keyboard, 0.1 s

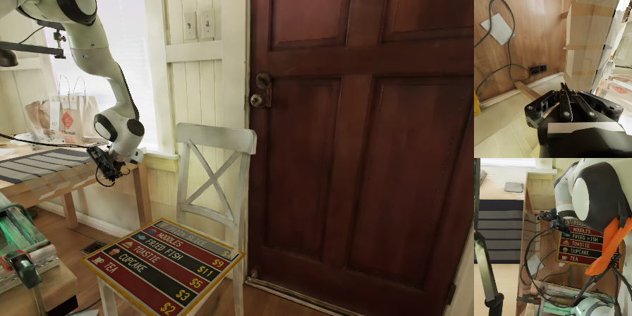R -584 368 994, -64 67 39, -61 -74 27, 2. Camera 325, 0 29 96, 100 1 0

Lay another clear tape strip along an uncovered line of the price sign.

> r1 x2
